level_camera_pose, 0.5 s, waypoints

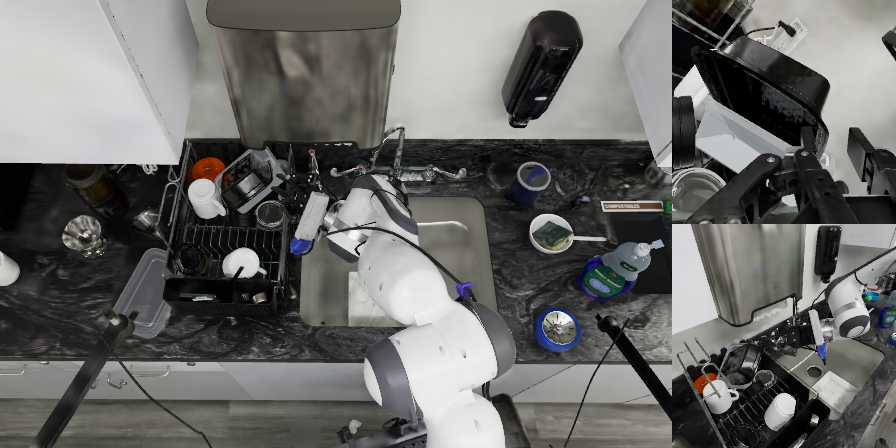R -140 1086 661, -78 14 61, 37 -67 64, 31. Camera 1330, 0 89 45, 100 0 0
R465771415422514561537433564031

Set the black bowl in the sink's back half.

R459775423423514562539433564032
